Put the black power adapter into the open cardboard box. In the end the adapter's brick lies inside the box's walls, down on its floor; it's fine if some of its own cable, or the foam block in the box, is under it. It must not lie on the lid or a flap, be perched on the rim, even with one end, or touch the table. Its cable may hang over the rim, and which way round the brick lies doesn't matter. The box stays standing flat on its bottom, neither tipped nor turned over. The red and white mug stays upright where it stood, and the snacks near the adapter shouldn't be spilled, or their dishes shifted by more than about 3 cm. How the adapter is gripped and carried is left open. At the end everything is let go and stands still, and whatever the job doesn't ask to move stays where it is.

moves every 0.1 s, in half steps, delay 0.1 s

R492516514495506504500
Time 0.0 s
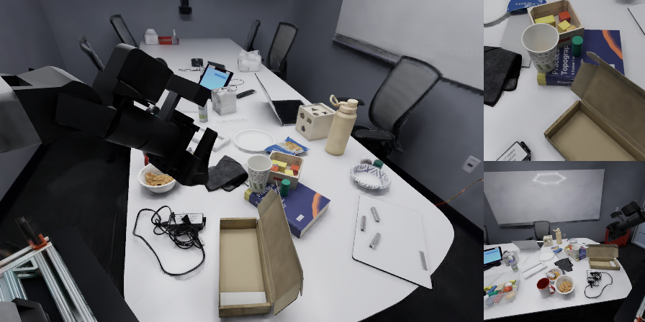C536 R479575342549566556575500434073

R485532528491512509500
R471564553479524523500
R465594568467538535500
R462612566459552546500
R460620553453562552500
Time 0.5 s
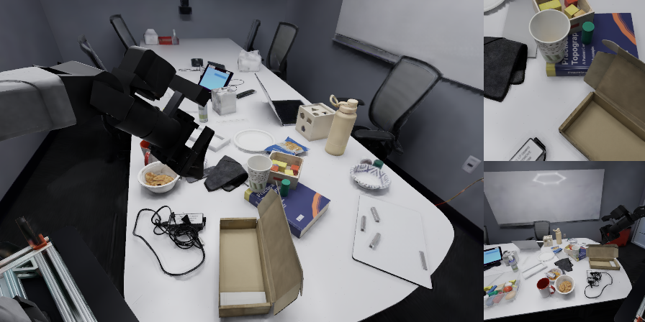C536 R474585356545578544568502427073

R460614540456566556500
R458610534457568558500
R454614530462566561500
R449618531464564567500
R447626530470558568500
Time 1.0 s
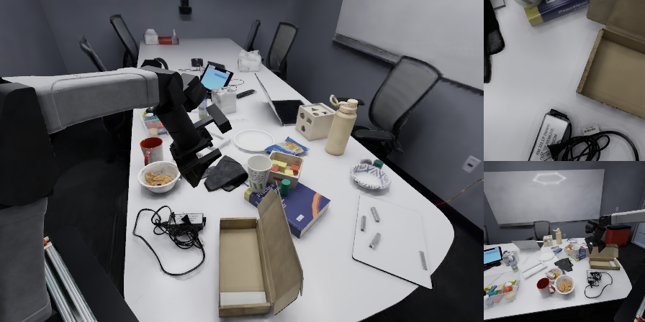C536 R471603369528595515540502408073

R452630533474556568500
R464612519480544553500
R479590509485534540500
R486550497491520525500
R489524499496512516500
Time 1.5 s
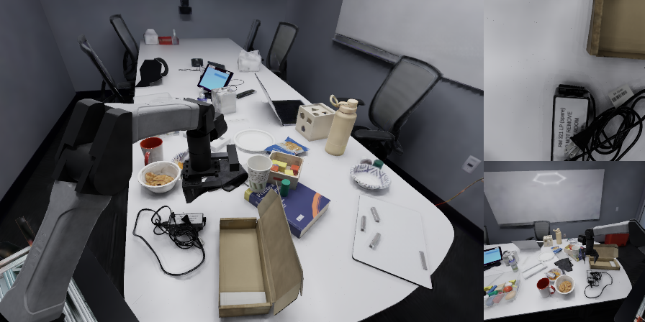C536 R466625375499600499512499401073

R490512497497506510500
R491512495496504507500
R493514492494504506500
R493516492494502506500
R493516492494502506500
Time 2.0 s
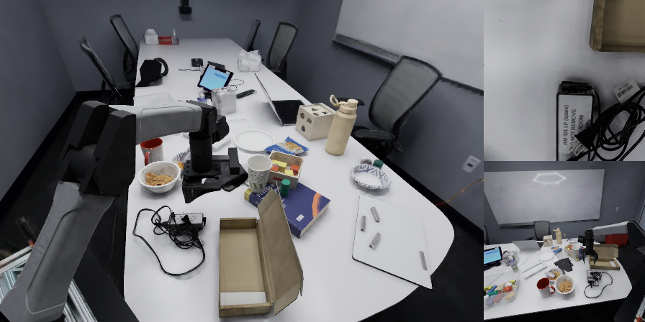C536 R465625376497600500511501401073

R496514491493502505500
R496514491494502503500
R498508495
hold
hold
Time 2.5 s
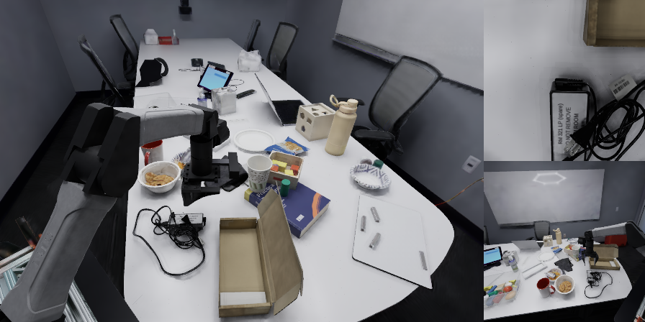C536 R465627375494600497509498400073

hold
R518514501500500496500
R537530500499500493500
R552554501499500490500
R560574503498498487500
R553568504499496486500
R543564510501494485500
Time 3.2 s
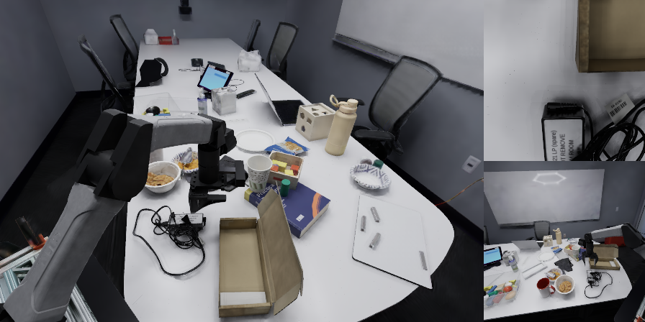C536 R471636374496600494506494400073

R534560509504494489500
R524560506503494490500
R516566500500494496500
R509562496497494496500
R504556497500494496500
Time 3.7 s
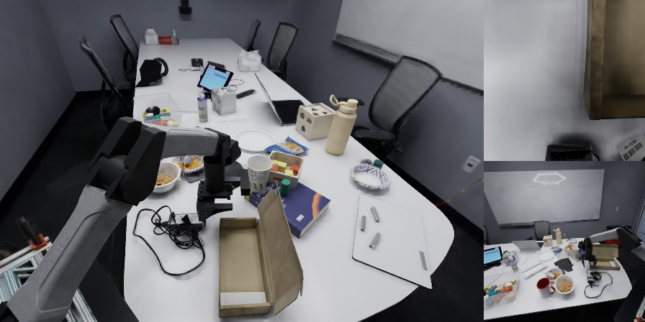C536 R475646375499600496507496400073

R504538497500494496500
R496534498500494496500
R495528502500494496500
R489530499500494496500
R493526496
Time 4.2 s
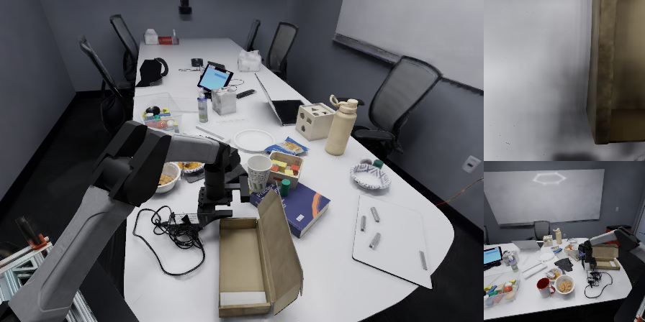C536 R474651375500600496507496400073

R488520498
R486514501
R481514501
R478510502
R484504505
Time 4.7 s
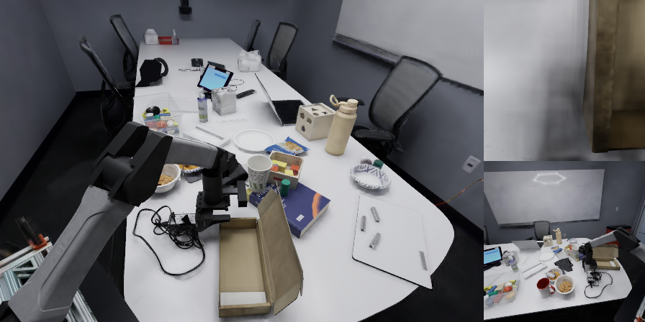C536 R472654373499600495508495400073

R492496507
R496492507
R496492507
R497490505
R497490505
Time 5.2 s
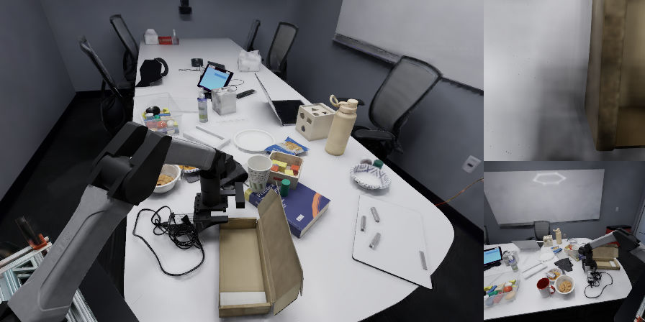C536 R471656373500600495508495400073

R497490505
R497488505
R498486504
R501488503
R502490501
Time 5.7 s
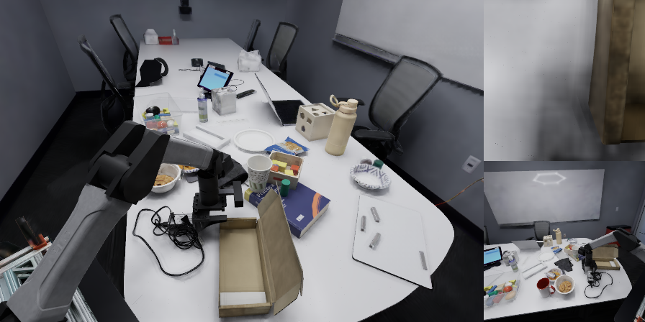C536 R471655374501600495509495401073

R502494501
hold
hold
R501502498499502502460
R501502498499502502460
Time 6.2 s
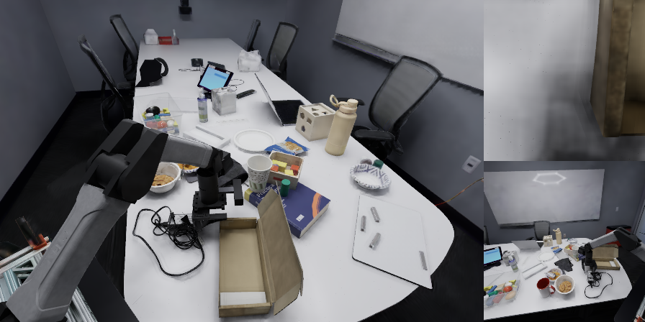C536 R471654374502600496509496401067

R501502498499500502460
R502502501500500500460
R502502501500500500460
R502502501500500500460
hold
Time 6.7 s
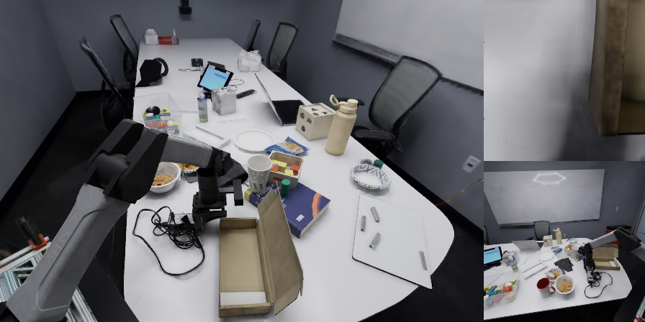C536 R471654374502600495509495401043

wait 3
R499482502
R500462500
R502420501503504499490
R502384501505506498490
R504338502512528495490
R506308506515548492490
R514298496515572494490
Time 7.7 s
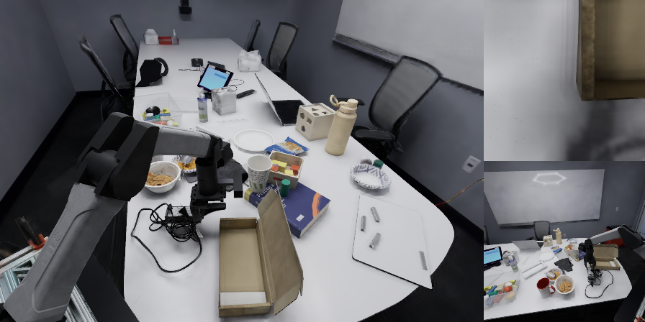C536 R470638374503600497500497400043

R519306485514586496490
R529330463509596500490
R533350443504600505490
R550378425503600506490
R566398413503602506490
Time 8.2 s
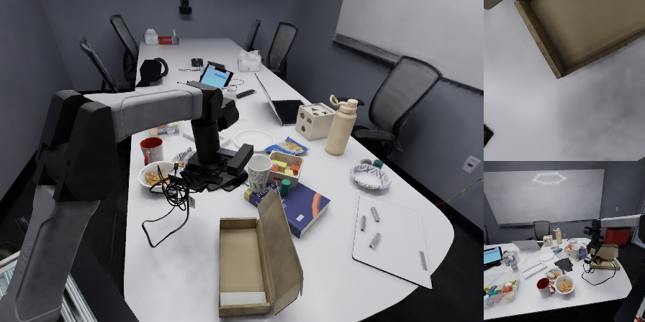C536 R477606369507600502448506415043

R581426398504600505490
R591444395503600504490
R598466392504596502490
R600486388504592502490
R591500399504578500490
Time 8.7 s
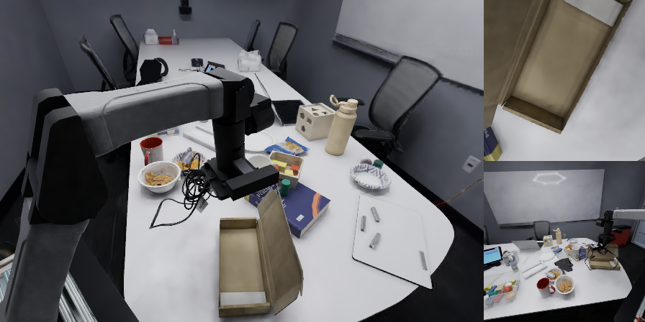C536 R496598348505600498408504462043

R584506409505566498490
R564504437505544496490
R553500458507526492490
R531496485507512492490
R515496501507504495490
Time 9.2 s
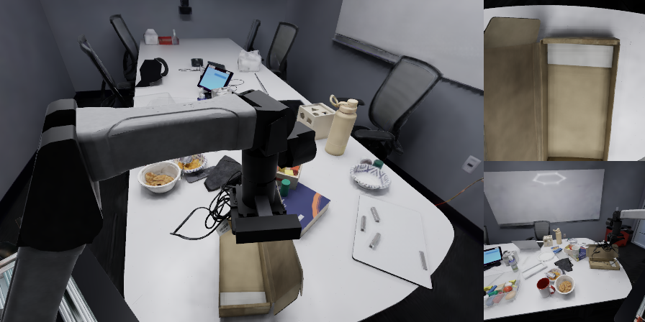C536 R508600333504600496400503491043

R506496506505502496490
R503496506505500496490
R503496506
R503496506
R503492506
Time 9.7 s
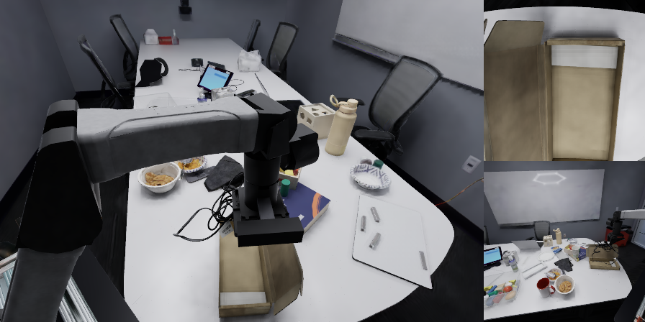C536 R509601332505600496400504491043

R503490506
R502488505
R498490504
R496494503
R497498501
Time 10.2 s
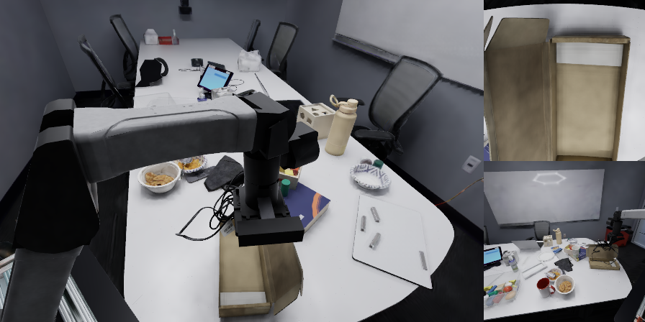C536 R510600333507600497401507492043

hold
hold
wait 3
R500530500497502505490
R499556497493502508490
R499584497492502511490
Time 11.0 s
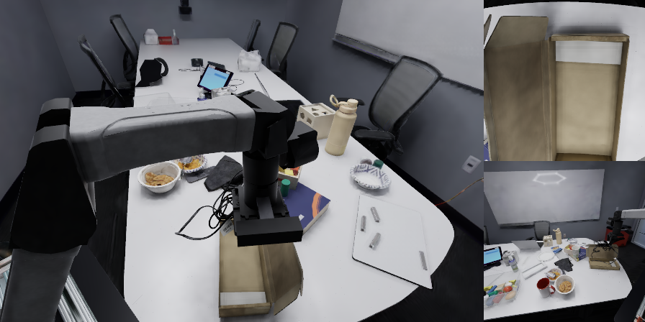C536 R510601333506600498400506492043

R504600497488500514490
R509610500485500515490
R511588501487500511490
R507592499488500509490
R504594497488500509490
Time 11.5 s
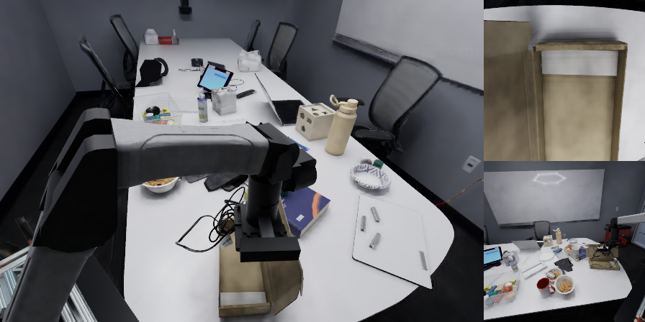C536 R509614333499600493400498493043

R504606497485498510490
R504618497488498509490
R502612496489498508490
R500592496491498504490
R505576498493498501490
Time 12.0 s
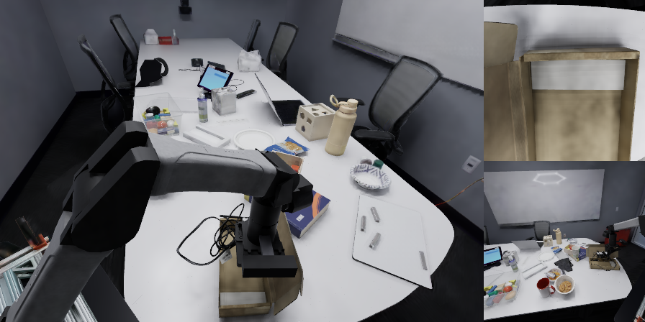C536 R509631332494599490400493493043

R507566499
R505558498493498501490
R502558496494498503490
R498556495494498503490
R497554494493498505490
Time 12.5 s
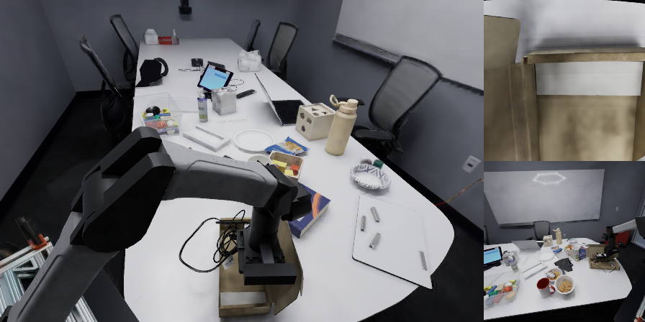C536 R511636333496599491400496493043

R493548492493498505490
R495548493493498505490
R495548493493498505490
R495550493493498505490
R495548493493498505490
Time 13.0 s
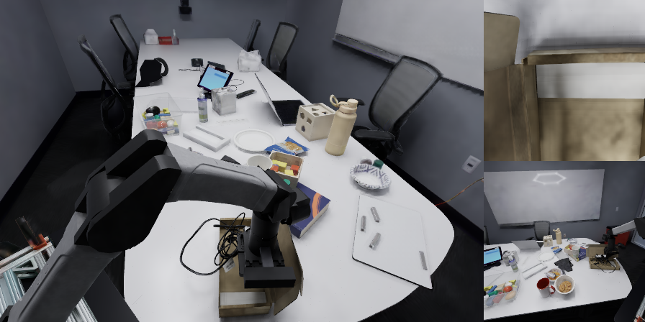C536 R511639333497600491400496493043

R491544491492498507490
R491538491492498507490
R491534491492498507490
R493534492493498505490
R493534492493498505490
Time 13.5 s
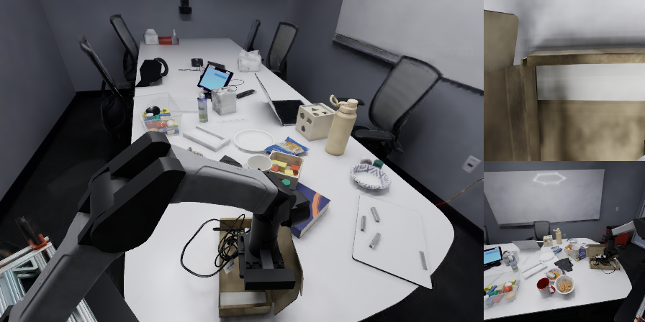C536 R511641333496599490400495493043

R493530492493498505490
R497518494495498502490
R496508495
R496508495
R496508495
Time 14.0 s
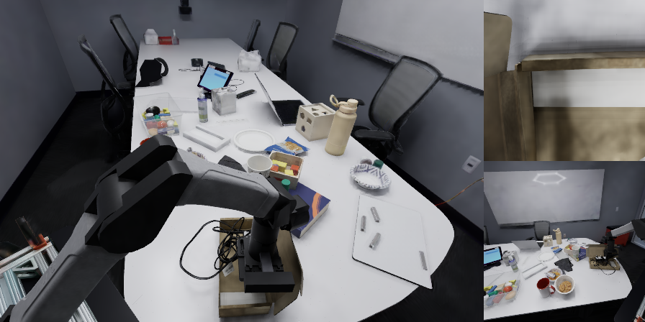C536 R511644333495599489400494493043

R496508495
R496506495
R496506495
R496506495
R496506495
R496504495
R496504495
R496504495
R495504497
R496504495
R496502495
R496504495
R495504497
R496502498
R496502498
R496502498499500502514
R496502498499500502511
R498502499499500502511
R503494504
R512480511508502498500
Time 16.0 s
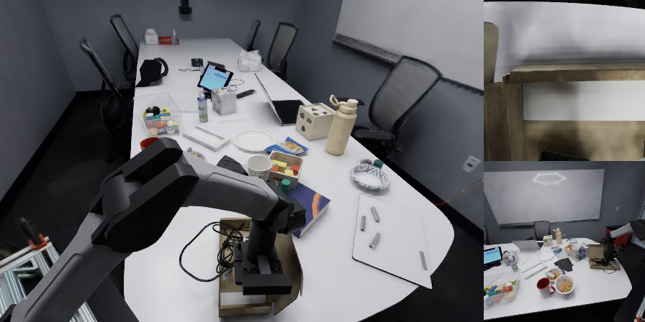C536 R509647331492598484401491492053

R516476513509502496500
R516478513510502494500
R517478511507502495500
R514464508507502495500
R511448504507502495500
R507422492506502494500
R505398482506502494500
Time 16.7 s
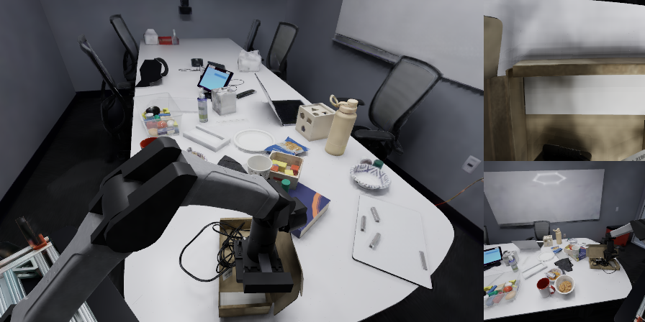C536 R509643332492599486401491492053

R500368475509502491519
R496352470515502490519
R489370471514500492512
R482396474510500494500
R484444484
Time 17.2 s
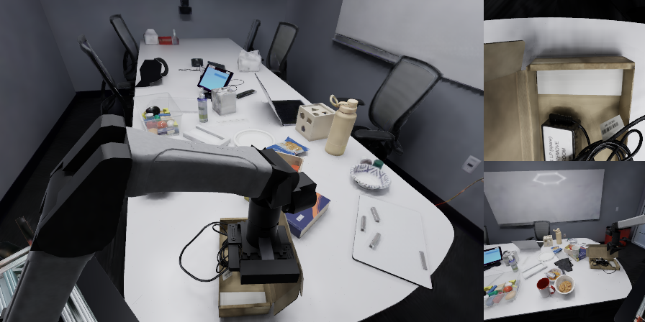C536 R509619328499600494400499493074

R487478491
R494494494
R497496496
R500496496
R502496496
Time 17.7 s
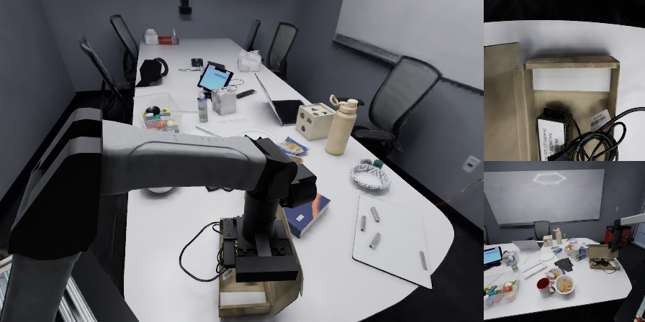C536 R507616327498600495400497493074

R502496496
R502496496
hold
hold
hold
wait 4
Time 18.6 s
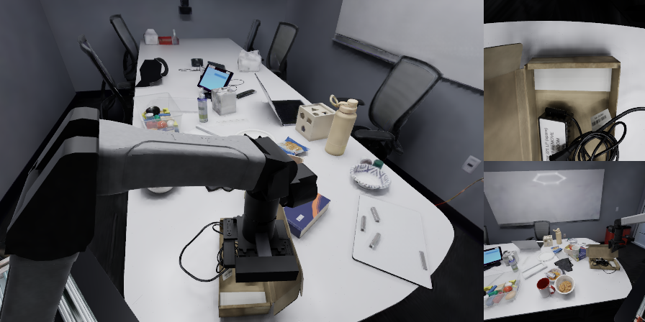C536 R507616327498600495400498493074

hold
hold
hold
hold
hold
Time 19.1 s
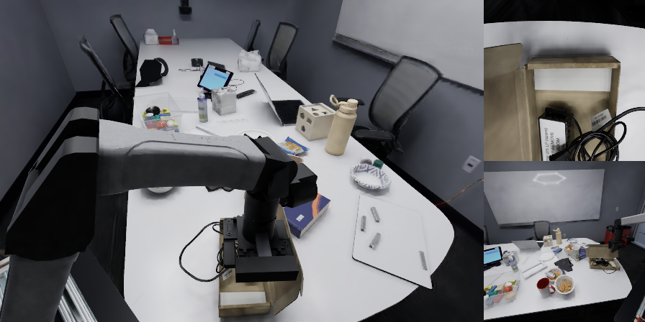C536 R507616327498600495400498493074

hold
hold
hold
hold
hold
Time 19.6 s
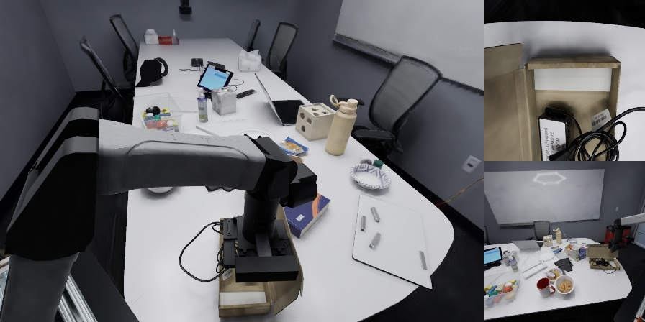C536 R507616327498600495400498493074

done
